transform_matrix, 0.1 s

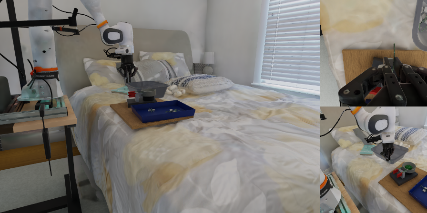R 455 -3 163, 3 2 -100, 100 9 3, 16. Camera 164 -1309 344, 35 90 -25, 93 -36 0
matrix: -0.091 0.995 0.026 0.455 0.996 0.091 0.016 -0.003 0.013 0.027 -1.000 0.163; gripper: 0.016

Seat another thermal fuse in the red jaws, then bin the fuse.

matrix: -0.203 0.979 0.011 0.493 0.979 0.203 0.007 0.026 0.004 0.012 -1.000 0.160; gripper: 0.000
